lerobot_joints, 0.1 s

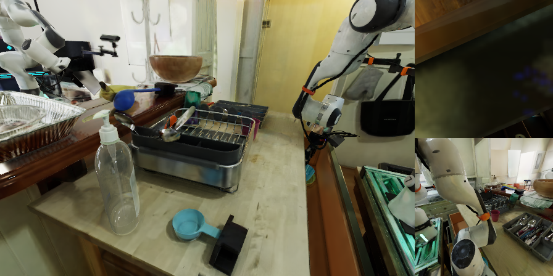R joints -41 41 -10 -129 61 162 -88, 269 -387 -165, 12 9 -99, 34 93 12, 22. Camera 383 616 387, 36 -82 -45, -91 -42 3
{"j1.pos": -40.8, "j2.pos": 41.0, "j3.pos": -9.9, "j4.pos": -128.5, "j5.pos": 60.6, "j6.pos": 162.2, "j7.pos": -87.5, "grip.pos": 25}

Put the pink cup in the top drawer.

{"j1.pos": -40.6, "j2.pos": 40.7, "j3.pos": -10.0, "j4.pos": -128.9, "j5.pos": 60.5, "j6.pos": 162.3, "j7.pos": -87.3, "grip.pos": 25}
